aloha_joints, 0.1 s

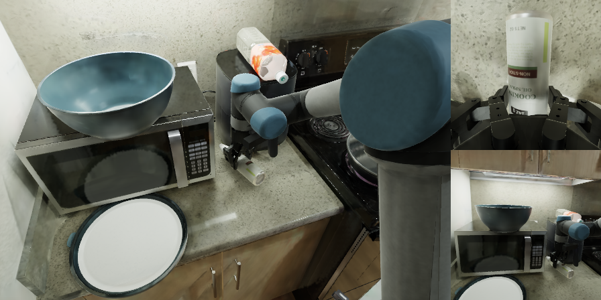R joints -191 -63 101 -128 -90 -194, 619 11 64, 0 0 -100, -5 100 0, 50. Camera 124 418 683, 61 -42 -67, -57 -82 0
[-3.340, -1.096, 1.756, -2.237, -1.571, -3.394, 0.59]

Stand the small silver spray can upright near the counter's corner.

[-3.308, -1.160, 1.849, -2.307, -1.677, -3.237, 0.12]
